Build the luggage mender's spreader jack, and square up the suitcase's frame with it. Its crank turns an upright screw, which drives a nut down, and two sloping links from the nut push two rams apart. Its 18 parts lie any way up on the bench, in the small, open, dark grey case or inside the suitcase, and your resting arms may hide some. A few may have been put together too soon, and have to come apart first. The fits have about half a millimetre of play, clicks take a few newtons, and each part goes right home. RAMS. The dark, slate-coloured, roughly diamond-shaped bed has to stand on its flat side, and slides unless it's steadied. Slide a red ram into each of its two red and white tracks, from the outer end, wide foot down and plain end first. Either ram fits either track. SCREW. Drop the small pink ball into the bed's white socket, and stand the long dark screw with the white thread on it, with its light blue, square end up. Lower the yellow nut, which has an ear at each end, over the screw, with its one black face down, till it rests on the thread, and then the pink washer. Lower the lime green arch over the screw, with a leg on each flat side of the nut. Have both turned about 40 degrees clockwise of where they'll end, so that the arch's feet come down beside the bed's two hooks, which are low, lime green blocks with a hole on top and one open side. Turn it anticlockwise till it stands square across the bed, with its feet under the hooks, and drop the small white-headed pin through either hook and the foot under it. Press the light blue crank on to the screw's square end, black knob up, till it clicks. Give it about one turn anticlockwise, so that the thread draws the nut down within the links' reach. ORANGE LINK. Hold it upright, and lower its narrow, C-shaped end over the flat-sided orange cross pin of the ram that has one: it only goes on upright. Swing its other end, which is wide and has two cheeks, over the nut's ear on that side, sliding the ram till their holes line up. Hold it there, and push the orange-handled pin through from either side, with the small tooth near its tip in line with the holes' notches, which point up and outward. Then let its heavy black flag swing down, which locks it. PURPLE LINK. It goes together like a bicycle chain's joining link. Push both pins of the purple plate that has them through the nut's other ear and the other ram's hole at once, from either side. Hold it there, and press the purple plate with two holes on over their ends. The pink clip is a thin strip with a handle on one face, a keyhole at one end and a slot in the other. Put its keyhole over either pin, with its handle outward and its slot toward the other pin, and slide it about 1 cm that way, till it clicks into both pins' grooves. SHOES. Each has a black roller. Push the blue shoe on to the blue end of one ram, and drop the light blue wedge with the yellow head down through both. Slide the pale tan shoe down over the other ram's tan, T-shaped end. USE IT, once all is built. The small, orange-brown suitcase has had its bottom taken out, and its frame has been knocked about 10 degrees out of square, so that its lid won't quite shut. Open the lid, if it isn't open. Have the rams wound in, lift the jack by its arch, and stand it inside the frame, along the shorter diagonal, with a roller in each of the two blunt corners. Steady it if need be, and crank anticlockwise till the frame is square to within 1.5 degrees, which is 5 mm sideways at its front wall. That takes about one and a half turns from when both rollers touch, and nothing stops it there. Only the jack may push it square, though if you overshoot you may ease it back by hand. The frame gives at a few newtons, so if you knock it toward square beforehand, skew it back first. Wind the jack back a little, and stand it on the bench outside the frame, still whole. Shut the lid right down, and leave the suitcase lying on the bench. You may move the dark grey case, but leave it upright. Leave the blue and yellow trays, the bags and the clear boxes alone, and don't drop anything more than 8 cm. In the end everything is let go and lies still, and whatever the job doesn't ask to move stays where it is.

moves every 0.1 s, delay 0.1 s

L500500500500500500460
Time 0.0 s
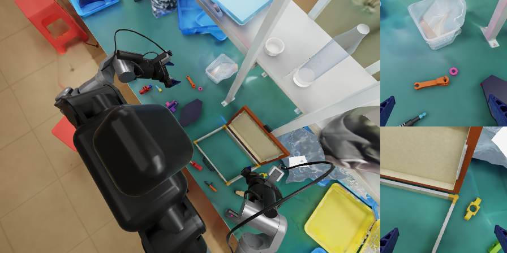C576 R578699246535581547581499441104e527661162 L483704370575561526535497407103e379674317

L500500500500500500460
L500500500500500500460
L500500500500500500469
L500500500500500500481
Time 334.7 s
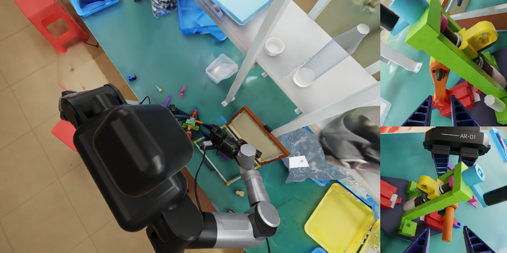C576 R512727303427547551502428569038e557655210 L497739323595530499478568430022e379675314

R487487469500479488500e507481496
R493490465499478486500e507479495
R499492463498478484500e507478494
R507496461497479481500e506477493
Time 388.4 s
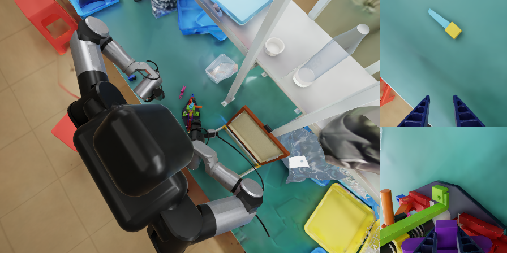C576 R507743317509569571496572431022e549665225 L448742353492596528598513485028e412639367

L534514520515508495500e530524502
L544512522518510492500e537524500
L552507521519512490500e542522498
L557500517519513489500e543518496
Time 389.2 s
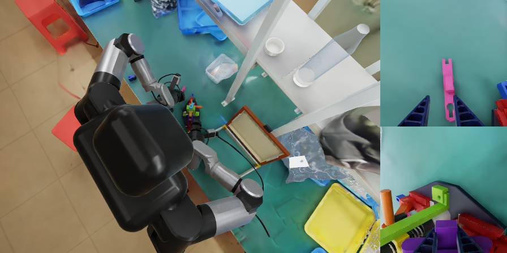C576 R507743317509569571496572431022e549665225 L485744365529571564591499460028e437652365

L502499501
hold
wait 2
L502508504500497500500
L503514507500495500500
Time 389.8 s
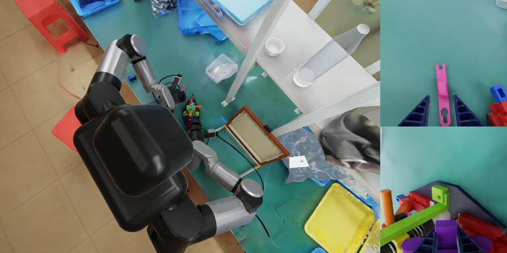C576 R507743317509569571496572431022e549665225 L486745366528571565592500461028e439653364

L503514507500496500500
L502512506500497500500e496512495
L501511504e494512496
L500510503500498500500
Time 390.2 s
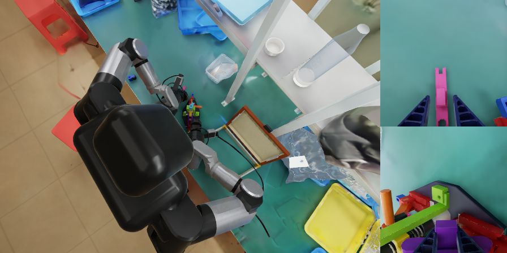C576 R507743317509569571496572431022e549665225 L487750368525571566594499465028e439656363

L500507502
L501506501
L500505501
L500505502
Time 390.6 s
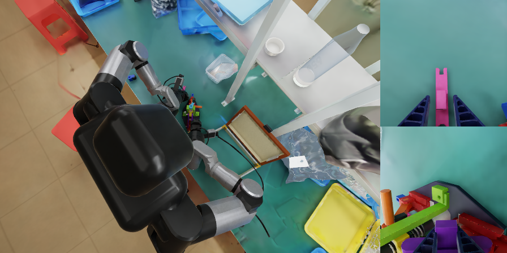C576 R507743317509569571496572431022e549665225 L488752369525570567594500466028e439658362

L500506502
L500506501
L499505500e495505498
L499503500500500500473e495504499
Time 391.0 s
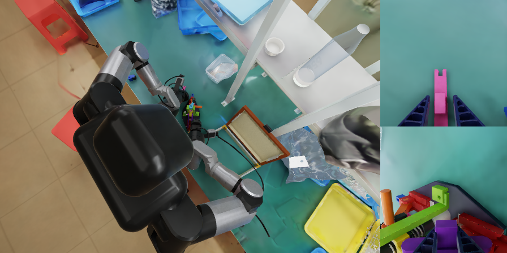C576 R507743317509569571496572431022e549665225 L488754370525570567594500465028e439659362

L499501500500499500473
L500500500500500500486
L500500499499500500491
L500500500499500500491
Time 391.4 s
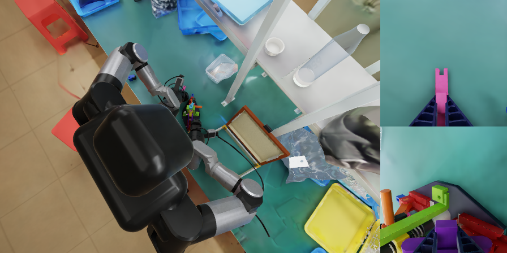C576 R507743317509569571496572431022e549665225 L488754370524571566594500466010e438660361

L500500500500500500491
hold
hold
hold
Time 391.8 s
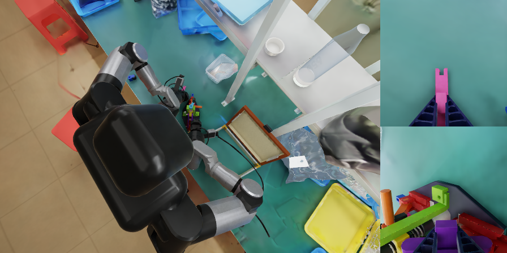C576 R507743317509569571496572431022e549665225 L488754370525571566594499466010e438659362

hold
L500481500
L500461500
L504451499
L503451498
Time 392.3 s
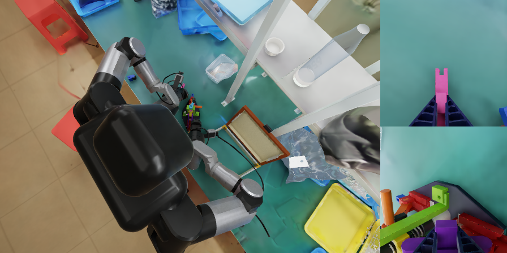C576 R507743317509569571496572431022e549665225 L487742370524571567594500466010e436653365

L503451498
L504451499
L504451498
L503451499
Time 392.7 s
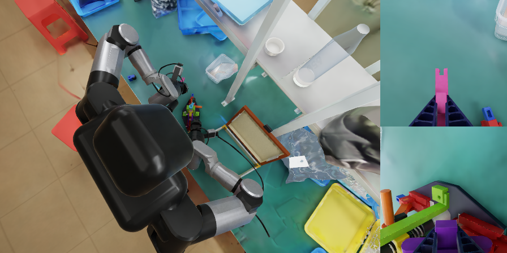C576 R507743317509569571496572431022e549665225 L487722370523571567594501467010e434641368

L503451499
L504451499e498462503
L504470499e501474501
L504489500
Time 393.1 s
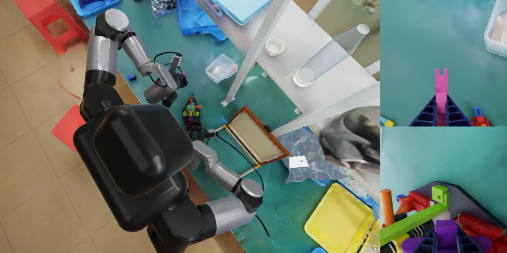C576 R507743317509569571496572431022e549665225 L488705370524570567594499466010e432630370

hold
hold
hold
L499502499e499500500
L495508497497499502491e499502500
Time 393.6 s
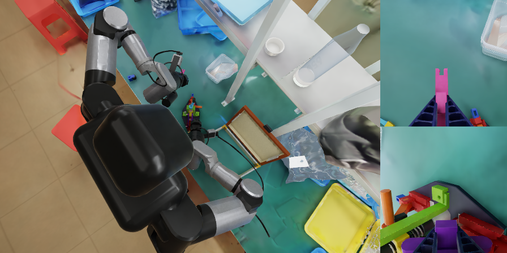C576 R507743317509569571496572431022e549665225 L488706370524571567594500466011e433629370

L490516494494497505491e498505500
L485524491491495507491e497509500
L480531486488493508491e496512500
L475535481485492509491e495514499
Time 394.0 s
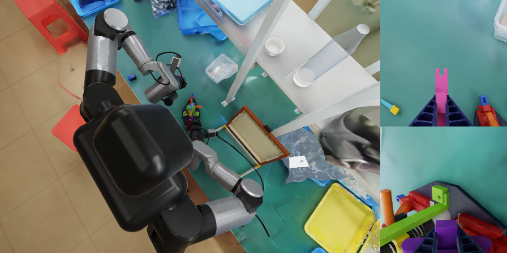C576 R507743317509569571496572431022e549665225 L481715366513580558596505472011e431632370

L472538474482490510491e493516499
L470539468480488511491e493518498
L469539461477487511491e492520497
L469536454475484511491e489521497
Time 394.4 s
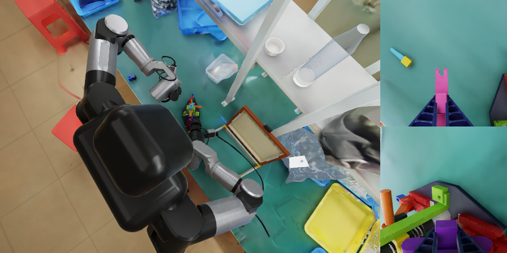C576 R507743317509569571496572431022e549665225 L469731352492594532598514485011e428639369

L471531448474481510491e487522495
L476525443473479508490e485522494
L482519441472477507490e483522493
L491513441471475507491e483522492
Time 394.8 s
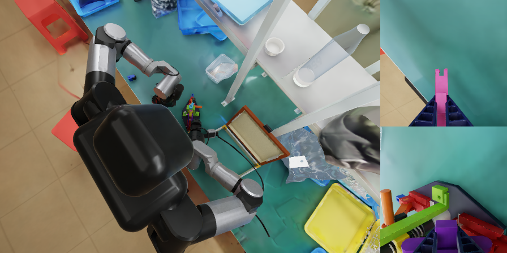C576 R507743317509569571496572431022e549665225 L458741328476596488597525506011e423647367

L501506444472472505491e482521490
L510501451474469504490e479520489
L517497459475468503491e478519488
L525496470476466503491e477517487
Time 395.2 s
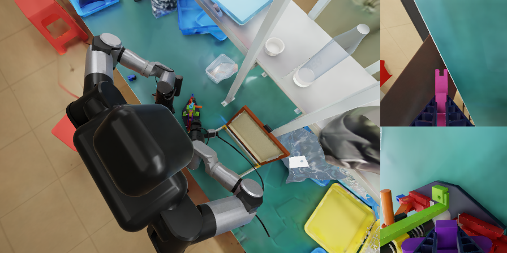C576 R507743317509569571496572431022e549665225 L462741306486580442586539533011e415655363

L530496484479465502491e477515486
L533497498482464502491e476513486
L532499509484464503491e477511485
L528503520487465503491e478509485
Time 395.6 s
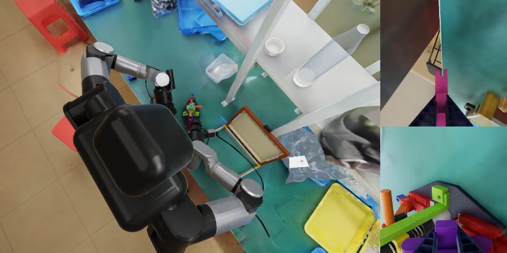C576 R507743317509569571496572431022e549665225 L475738303519560423561554558011e406661357

L523506529489466503491e478507485
L518508535491468503491e480506486
L512511539493471503491e482505487
L506512538495475503491e485503488
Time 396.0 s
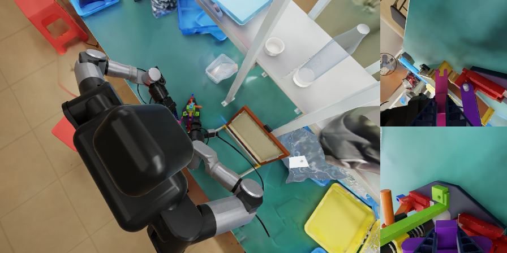C576 R507743317509569571496572431022e549665225 L484741316552551431529565570011e398663352

L501512535496479504491e487502490
L498510530497483503491e489501492
L498507523499487502491e491500494
L497505513500492502491e494500496
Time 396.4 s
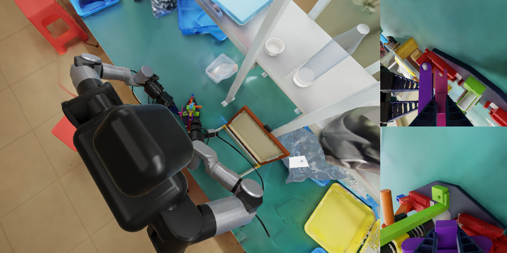C576 R507743317509569571496572431022e549665225 L484745329565551444508569572011e394664349

L499502505499497501491e498501498
hold
hold
hold
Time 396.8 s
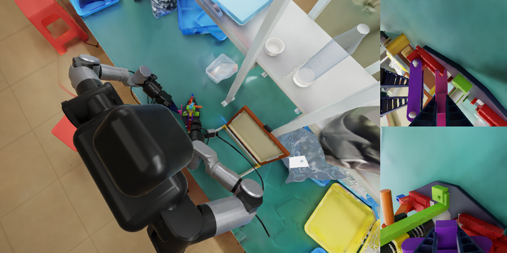C576 R507743317509569571496572431022e549665225 L484745330566551445505569572011e393664348

hold
L502498496
L503496491500500499491
L503496488
L503497488500501499491
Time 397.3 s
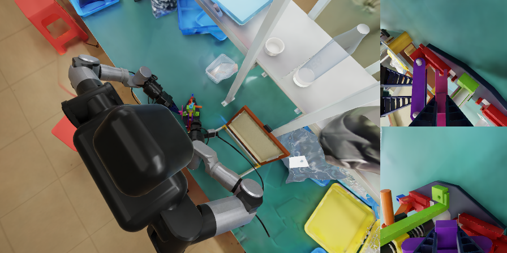C576 R507743317509569571496572431022e549665225 L485744327567550446506569572011e392664348

L503497488
L503497487
L503497487500501499491
L502497487
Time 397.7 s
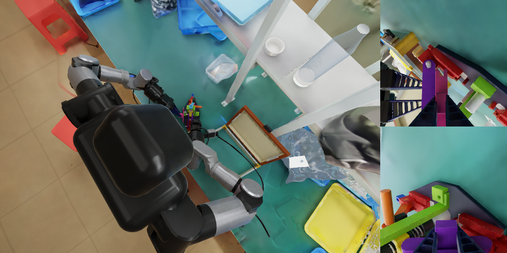C576 R507743317509569571496572431022e549665225 L487742323567550445508569572011e392664347

L502497487
L503496487499501500491
L503498492
L504500497
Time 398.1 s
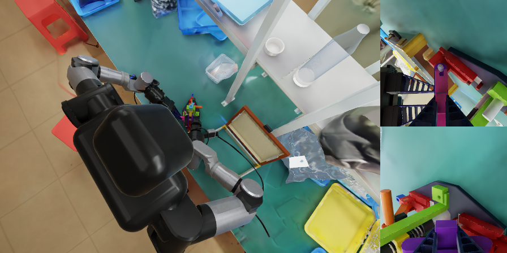C576 R507743317509569571496572431022e549665225 L488741319567549444508570571011e392664347

L505500499
L505501499
L505501498
L505501499
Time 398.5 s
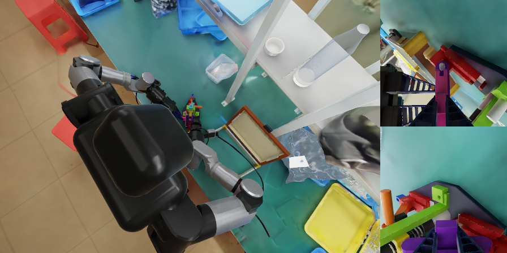C576 R507743317509569571496572431022e549665225 L491741318567549444509570571011e393665348

L503500499
L503500499
L504500499
L503500499
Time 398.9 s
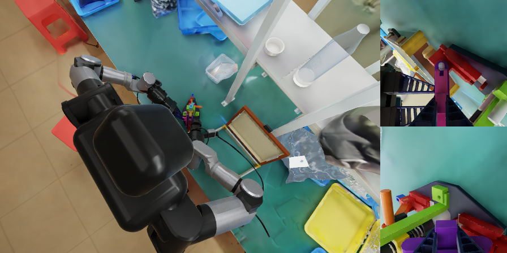C576 R507743317509569571496572431022e549665225 L492741318567549444508570571011e394665348

L504500499
L505500499
L503500500
hold
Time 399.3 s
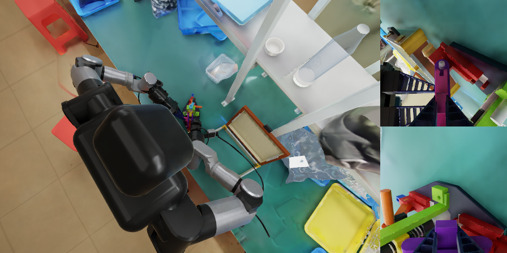C576 R507743317509569571496572431022e549665225 L493741318567549444509570571011e395665348

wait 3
L502501499
L502502498
L501502497
L501502497
L501502497
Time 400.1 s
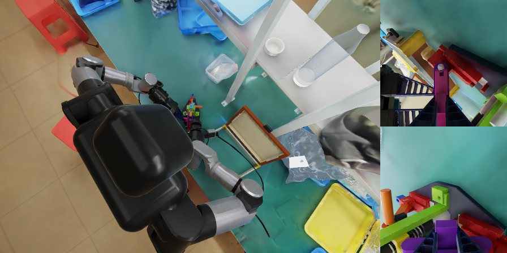C576 R507743317509569571496572431022e549665225 L493742317567549444508570571011e395666348

L501502497
L501503497
L501503496
L501503497
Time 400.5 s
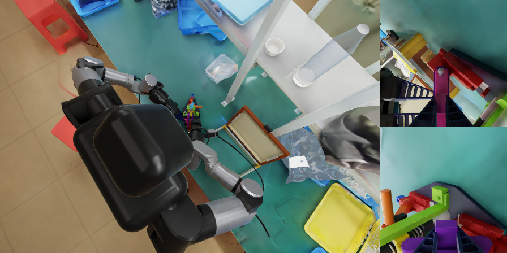C576 R507743317509569571496572431022e549665225 L493743316567549444508570571011e395667347

L501502497
L501502498
L500501498
L500501498
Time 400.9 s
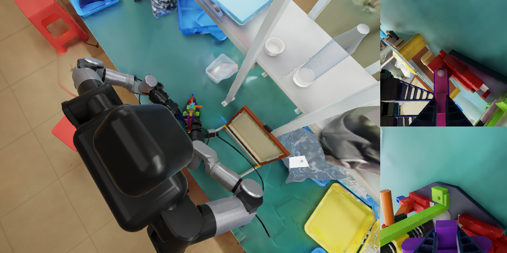C576 R508743317509569571496572431022e549665225 L493743316567549444509570571010e395667347

L500501498
L500501498
L500501498
L500501498
L500501498
L500501498
L500501498
L500501498
L500501498
L500501498
R499500500
L500501499
hold
R500500500 L500500500
R500500500500500500514 L500500500500500500514
R500500500500500500509 L500501499500500500509
R500500500500500500507 L500501499500500500506
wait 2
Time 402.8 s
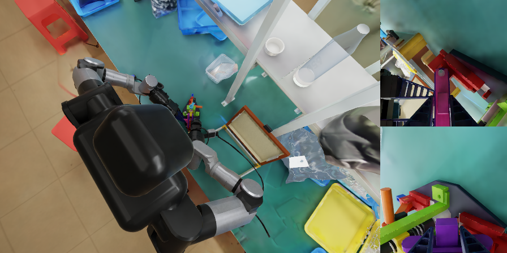C576 R507743317508569572496572431030e550665225 L494743316567549444509570571019e395667347

hold
R501498497 L497499502
R501497495 L496497503
R500496495 L495496504
R500496496 L496496503
R500496496 L496497503
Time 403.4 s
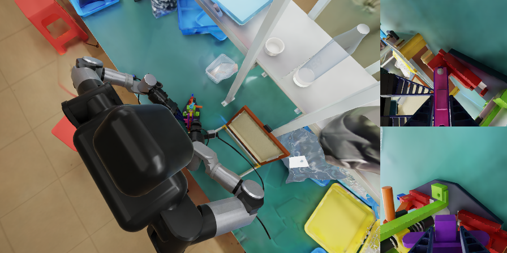C576 R507741316508570571495572431030e550665224 L492743317567549444508570571019e394666347

R501496496 L497497502
R501497497 L498497502
R501497498 L498497502
R502497498 L497497502
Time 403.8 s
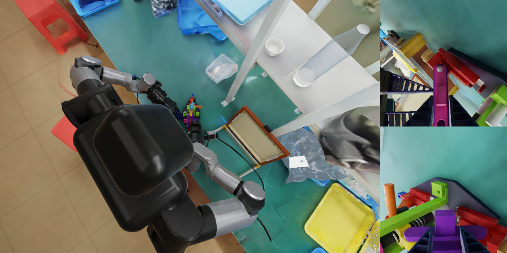C576 R506740314508570571495572431030e551664223 L491742318567549444509570571019e393665347

R501497497 L497497501
R501497497 L498497502
R501497497 L498496502
R501497497 L497497502
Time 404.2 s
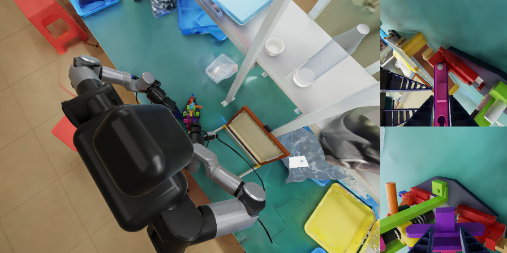C576 R506739313508570571495572431030e551664222 L490741319567549444508570571019e393664348

R501497497 L497497502
R501497498e500502494 L497497502
R501497498e500502494 L498497502
R501497498 L498497501
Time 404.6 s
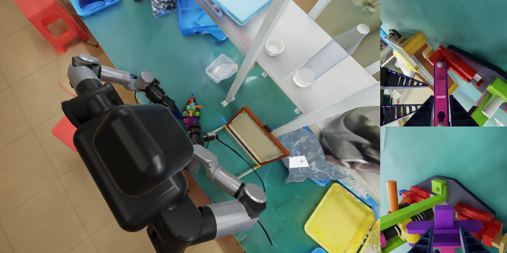C576 R506738312508570571496572430030e551664221 L489740320567549444508570571019e392663348

R502498499 L499498500
R502499500
R502499501
R501499501
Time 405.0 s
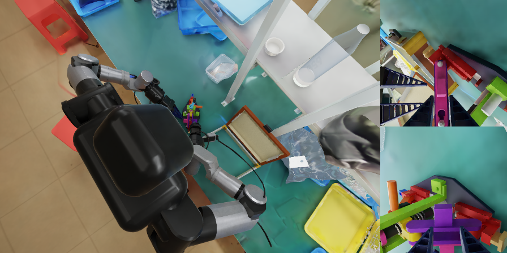C576 R506738312509570571496572431030e551664220 L488740320567549444509570571019e391661348

R501499501
R501499501
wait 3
L500477500500500500520
L500455500500500500520
L501444500501501499513
L500445498
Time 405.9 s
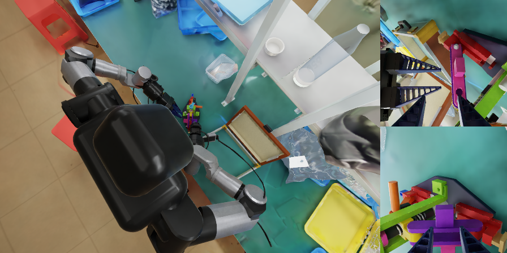C576 R506738312509570571496572431030e551664220 L488725320567549444509570571038e389653351

L500467498
L500490498
hold
hold
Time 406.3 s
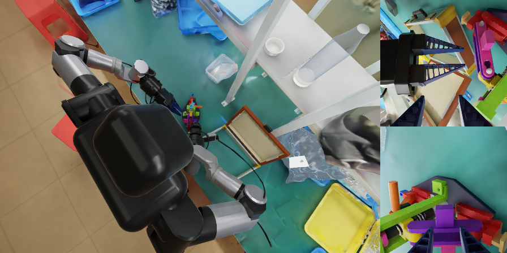C576 R506738312509570571496572431030e551664220 L488717320567549444509569571039e387645354

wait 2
L500501501e500500500
L499501502502501499500e500500500
L498502503505504497500e499501499
L497503504508506495500e499501499
L497503505511507494500e498501498
L496504506513508493500e498501498
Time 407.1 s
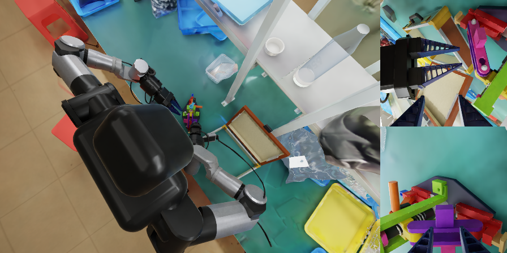C576 R506738312509570571496572431030e551664220 L487718321565551444519560578039e387645353

L495505507514510491500e498502498
L493507509516511491500e498502497
L492508511519513491500e497502497
L491508512520514490500e497502497
